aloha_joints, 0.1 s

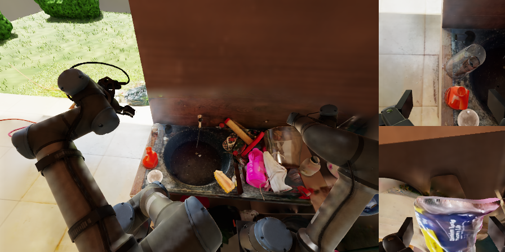R joints -115 -126 -84 -45 61 -114, 567 -849 119, 0 -53 -85, 100 -7 5, 87. L joints -44 -54 -110 -85 69 40, 378 365 421, 48 -2 -88, 1 -100 3, 87. Camera -121 25 931, 67 4 -74, 8 -100 2
[-0.772, -0.949, -1.926, -1.481, 1.209, 0.701, 0.99, -2.004, -2.201, -1.473, -0.789, 1.067, -1.991, 1.00]

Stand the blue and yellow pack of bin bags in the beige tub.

[-0.772, -0.949, -1.926, -1.481, 1.209, 0.701, 1.00, -2.013, -2.224, -1.468, -0.768, 1.070, -2.001, 1.00]
